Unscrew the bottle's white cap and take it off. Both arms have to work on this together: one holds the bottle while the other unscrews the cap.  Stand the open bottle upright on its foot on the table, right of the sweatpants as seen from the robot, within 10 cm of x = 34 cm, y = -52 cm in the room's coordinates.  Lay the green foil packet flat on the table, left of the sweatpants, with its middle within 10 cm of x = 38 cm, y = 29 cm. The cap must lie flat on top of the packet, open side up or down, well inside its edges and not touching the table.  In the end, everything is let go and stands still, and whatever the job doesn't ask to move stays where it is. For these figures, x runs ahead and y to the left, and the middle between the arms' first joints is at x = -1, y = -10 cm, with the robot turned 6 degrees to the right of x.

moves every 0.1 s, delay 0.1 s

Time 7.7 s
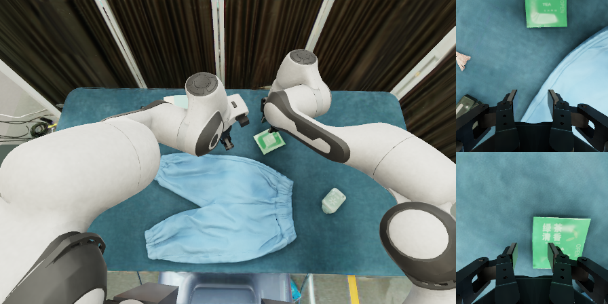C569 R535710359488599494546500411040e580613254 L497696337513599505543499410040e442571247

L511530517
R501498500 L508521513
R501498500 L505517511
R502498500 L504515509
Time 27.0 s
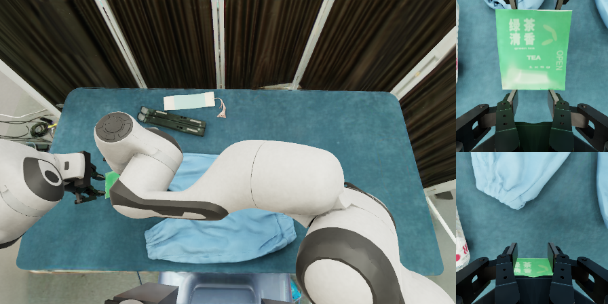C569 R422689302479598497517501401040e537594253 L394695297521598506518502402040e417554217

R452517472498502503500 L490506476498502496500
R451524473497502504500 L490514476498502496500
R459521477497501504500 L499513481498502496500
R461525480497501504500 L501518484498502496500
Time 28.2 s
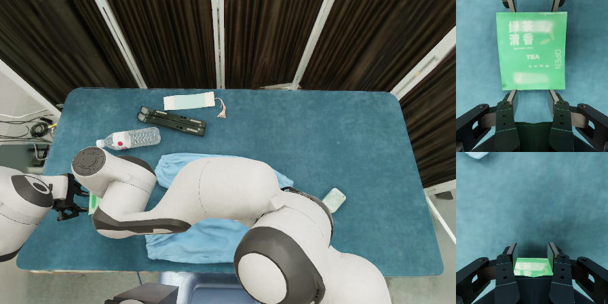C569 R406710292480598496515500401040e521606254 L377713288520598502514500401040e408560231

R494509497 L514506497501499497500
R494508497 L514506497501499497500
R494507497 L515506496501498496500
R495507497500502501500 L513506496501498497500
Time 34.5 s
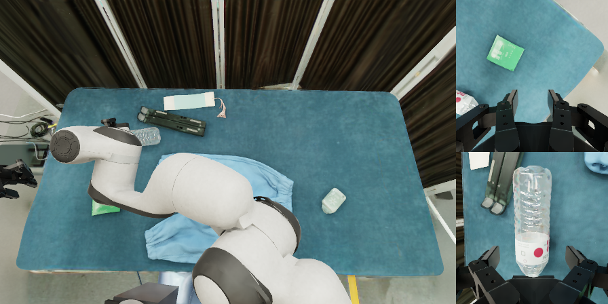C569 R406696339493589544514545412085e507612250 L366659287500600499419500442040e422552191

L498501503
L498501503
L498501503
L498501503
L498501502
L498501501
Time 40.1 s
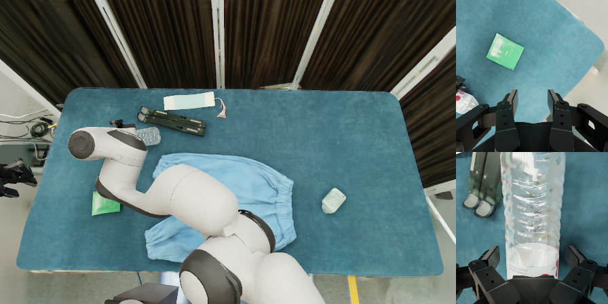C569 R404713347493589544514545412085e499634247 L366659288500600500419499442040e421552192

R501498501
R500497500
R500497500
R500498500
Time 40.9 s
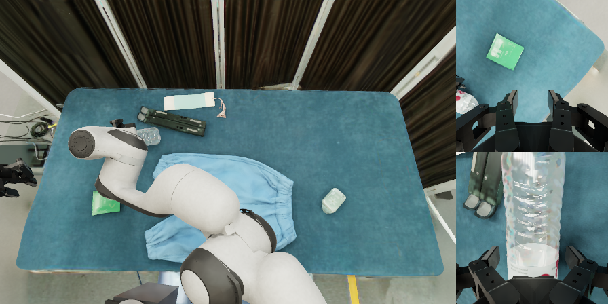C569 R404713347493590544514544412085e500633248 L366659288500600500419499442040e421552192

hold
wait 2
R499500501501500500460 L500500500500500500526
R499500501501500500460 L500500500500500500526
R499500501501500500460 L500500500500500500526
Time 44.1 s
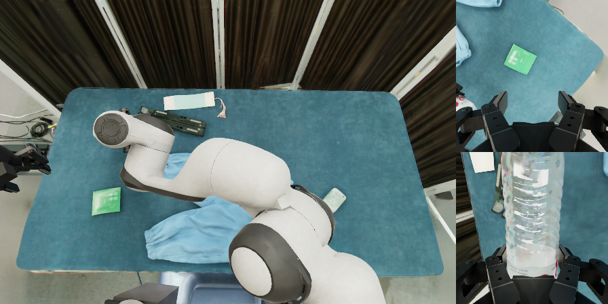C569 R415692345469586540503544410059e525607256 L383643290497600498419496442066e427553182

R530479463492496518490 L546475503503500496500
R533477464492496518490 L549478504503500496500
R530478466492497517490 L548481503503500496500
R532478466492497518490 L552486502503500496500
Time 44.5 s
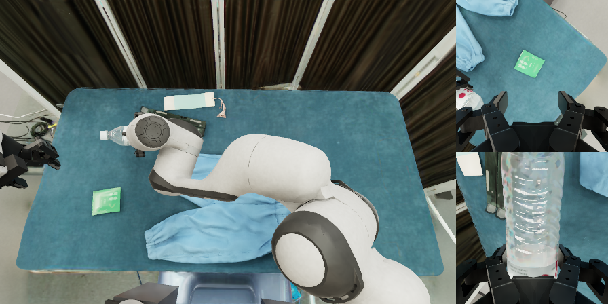C569 R424688339453581535498539408059e541602257 L394637291497600498419496442066e428554178

R532478466493496518490 L554489502503500496500
R531478467494495518490 L555492501503500496500
R532478468494495518490 L557494501502500496500
R532478469495495519490 L558496501502500496500
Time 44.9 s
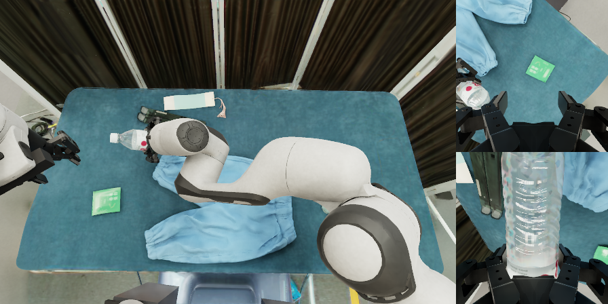C569 R434685332441575530493532406059e556600256 L407635292497600498419496442066e429554177

R530478470495495520490 L558498500502500496500
R519481476496495516490 L544498499502500496500
R518482477496495517490 L544498499502500496500
R518480477496495519490 L546498499502500496500
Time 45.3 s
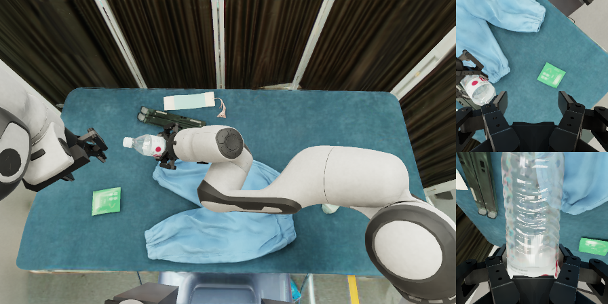C569 R444683326432568526491527404059e571603254 L420635294496600498419496442066e430555176

R521478475496495522490 L552498500502500496500
R517479480498496519490 L544498500502500496500
R521478480498496520490 L545498501502500496500
R523477480498497521490 L547498502502500495500
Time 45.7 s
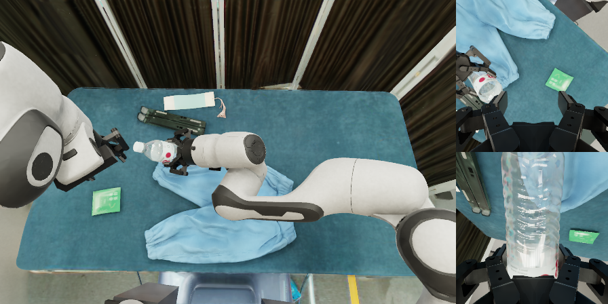C569 R451683321423560521490522403059e586612251 L432635294496600498419496442066e430555176

R526476478497496522490 L552498504502500495500
R520476482498497519490 L543499504502500495500
R522476481498496520490 L545500506502500496500
R524475480498496521490 L548501507501500495500
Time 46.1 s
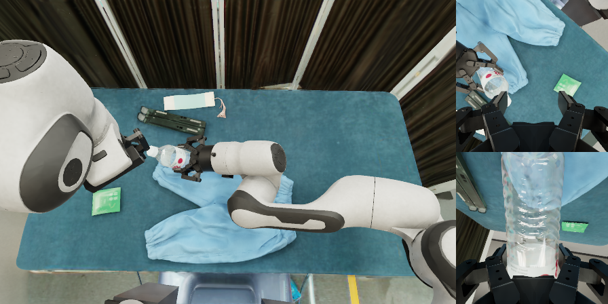C569 R459682316415550518488516402059e599626244 L443635293496600499419496442066e431555176

R529475478498496522490e546567453 L554502509501500495500
R523473483500497520490e536549461 L545502509501500495500
R526471482501498520490 L547502510501500495500
R527471481500498520490 L548501510501500495500
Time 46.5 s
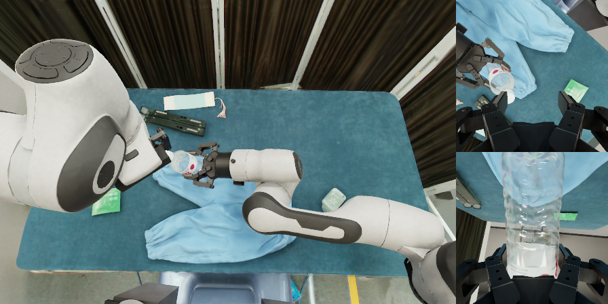C569 R467682311408537515488509401059e610640234 L454635294496600499419496442066e431554179

R531473478499497521490 L554501510501500495500
R526473484501498518490 L545501509501500495500
R528472485502498520490 L548502509501500495500
R529473483501499521490e519520455 L549503509501499495500
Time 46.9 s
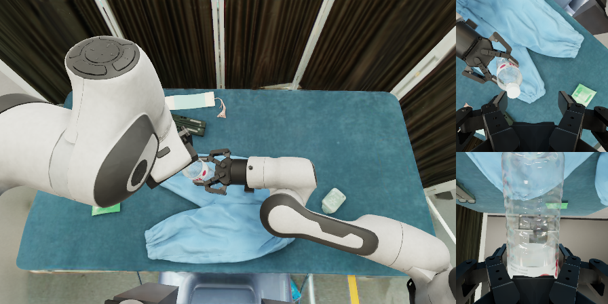C569 R475680306404526512489503401059e617649222 L465635295495600499419496442066e432553183

R531476481501498520490 L553503509501499495500
R534478480501499519490 L555508509501500495500
R533478482501500517490 L553511508501500495500
R527478485502500515490 L544512508500500495500
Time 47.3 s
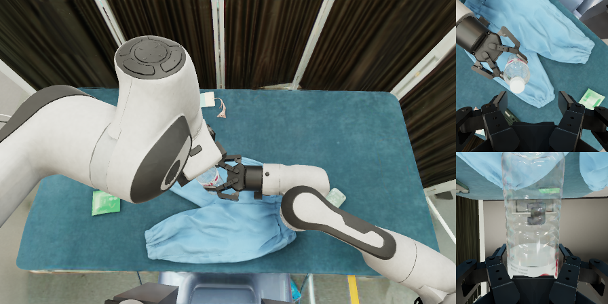C569 R484679301401511509491497400059e621653212 L478637296496600500419497442066e433552188

R517479491504501511490 L534516507500500495500
R508479495505501509490e505494489 L525517507500500496500
R502480498505501507490e503489498 L519517506501500496500
R500482499505501505490 L516515505501499496500
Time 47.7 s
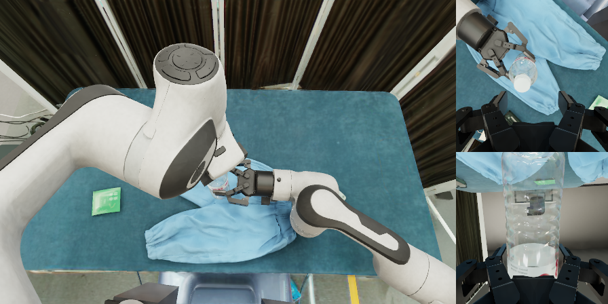C569 R488678298400502509491495401059e623653206 L485642297497600499419497442066e434552193

R501485500505500502490 L513510503502499497500
R501486500505500500490e504476505 L511509502502500497500
R502488500504500500490e504472507 L510509501502500498500
R502493499503500498490 L509510501502500498500
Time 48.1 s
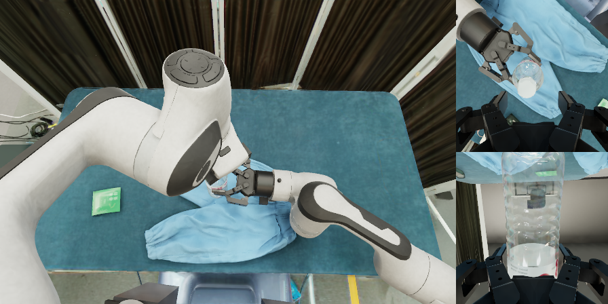C569 R488674299401498510490498401059e623651207 L487644298498600498419498442066e434552196

R501500499502500497490 L509512501
R501502499 L508513501502500498500
R500502501e500482507 L507512501502500498500
R499501502e500488506 L505509501
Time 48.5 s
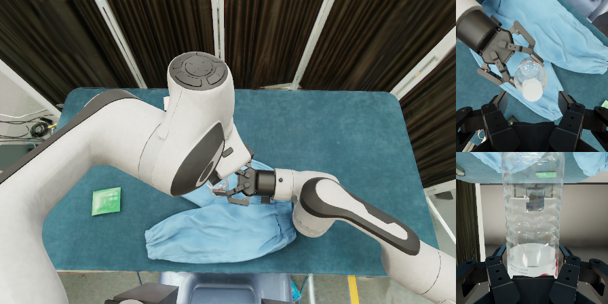C569 R488674298400501509491500400059e624644208 L488646298499600498419498442066e434552197

R499501502 L504507501503500498500
R499500502 L504505501503500498500
R500498502 L504504500503500499500
R501497502 L504504500
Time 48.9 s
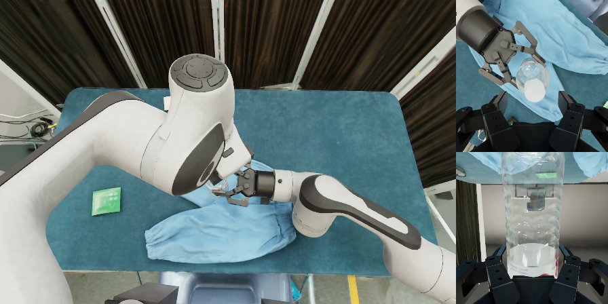C569 R488674298400501510490500400059e624642209 L489647298499600498419498442066e434552198

R501498502 L503503499
R501499502 L501502499
R501499502
R501499502 L497499500
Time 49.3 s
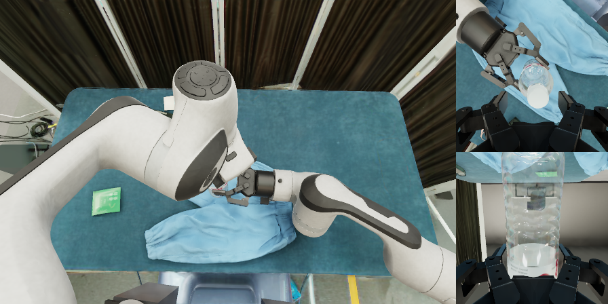C569 R488674298400501510490500400059e624641209 L490648298500600500419500442066e434552198

R501499502 L497498501
R501499502 L497498500
L498498500
L499498499
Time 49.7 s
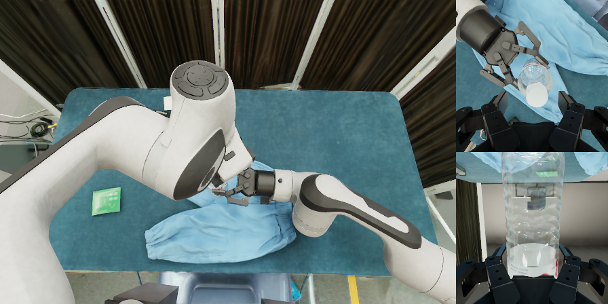C569 R488674298401501510490500400059e624641209 L490648298500600500419500441066e434552198

L499498499
L499498499
L499498499
hold
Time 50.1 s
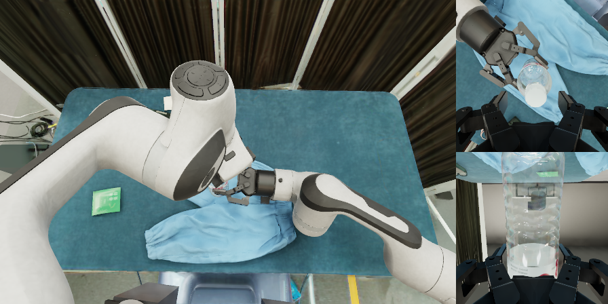C569 R488674298401501510490500401059e624641209 L490648298500600500419500442066e434552197

hold
hold
hold
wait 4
L499501498499500500460
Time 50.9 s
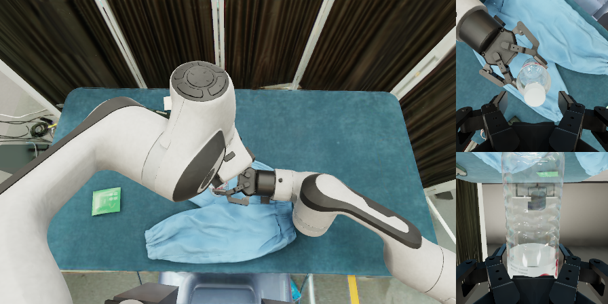C569 R488674298401501510490500401059e624641209 L489648298500600501419500442066e434552197

L499502496499500500460
L499502496499500500460
L499501497500500500460
L500500498500500499466
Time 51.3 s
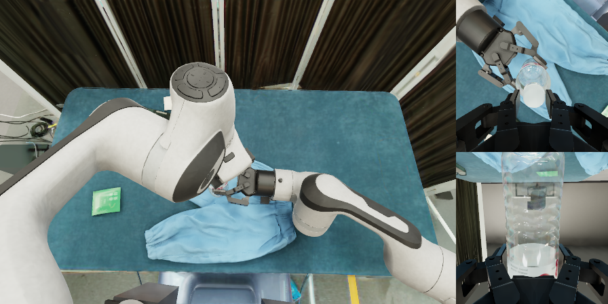C569 R488674298400500510490500400059e624642209 L489648298499600500419500442028e434552197

L500500498500500499473
L500501499500500499473
L500501499500500499473
L501501499500487499490
L501501499500474499490
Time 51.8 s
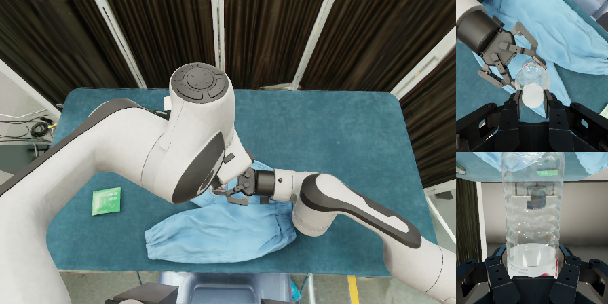C569 R488673298400500510490500400059e624642209 L489648297499600500420500440028e434552196

L501501499500453499490
L501501499500440499490
L501501499500431499490
L501501500500427499490
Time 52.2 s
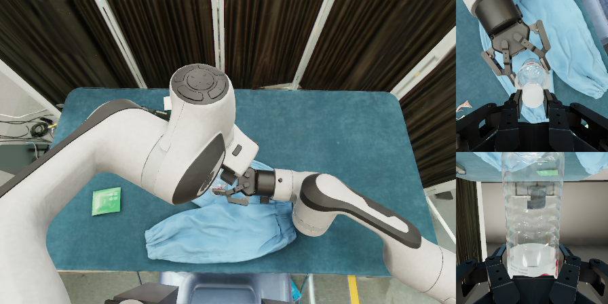C569 R488673298400500510490500400059e624642209 L489648297499600501461500408028e434552196

L501501500500426498490
L501501500500425498490
L501501500499425497490
L501501500499425497490
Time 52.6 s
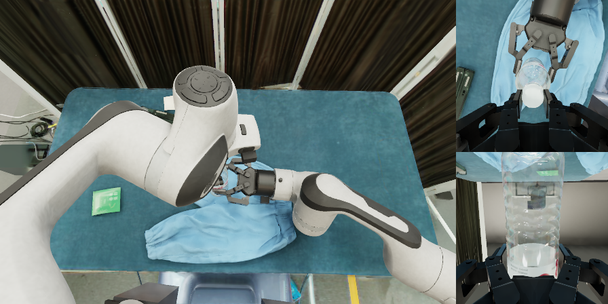C569 R488674299401500510490500401059e624642209 L490648297498600501535502406028e436552195

L500501500499425497490
R499499498 L500502500499425498490
R499498498 L499503500498425498490
R499498498 L499504500498425498490
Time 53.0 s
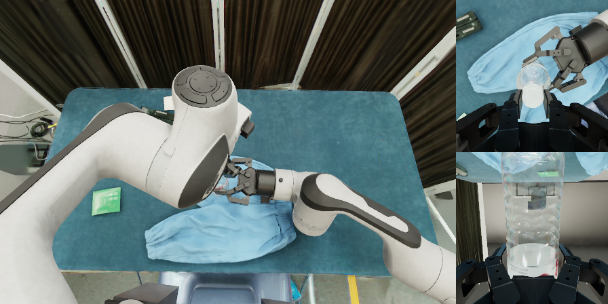C569 R488674299401500510490499401059e624642209 L490647297498600502590502456028e438553193

R499498498 L499503500498425498490
R499498498 L498503500498425498490
R499497498 L498503500498424498490
R499497498 L498504500498424497490
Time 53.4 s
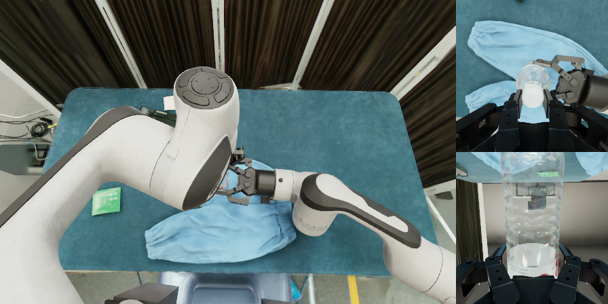C569 R488674299401500510490499401059e624642209 L491647298499600503595501531028e440553191

R499497498 L498500500497447498490
R499497498 L497496500497469498490
R499497499 L498489500497486498490
L498482501497493498490
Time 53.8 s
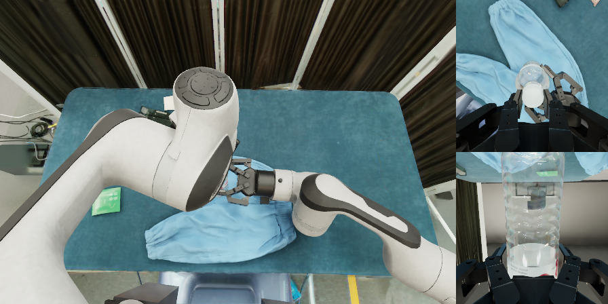C569 R488674298400500510490500400059e624642209 L490647297499600502574500568028e442554190

L499474502497495498490
R502503501 L500468503498496498490
R503506501 L501472503498497498490
R503507501 L501478504499497498490
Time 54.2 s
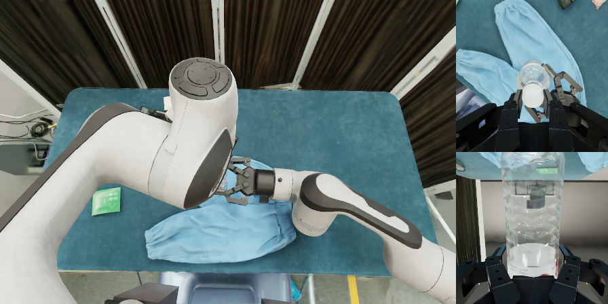C569 R487672298400500509491501400059e624642209 L490642297498600501572501569028e443554188

R502507500 L502486503498498498490
R501507500 L503491502498498498490
R499506500 L504492502498498498490
R499503500 L505492503498498497490
